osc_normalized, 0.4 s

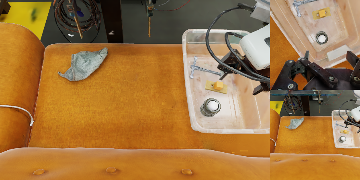R 507 379 233, -5 1 -100, 50 86 -2, 87. Camera 730 95 657, -44 0 -90, 1 100 0

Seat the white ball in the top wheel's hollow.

done
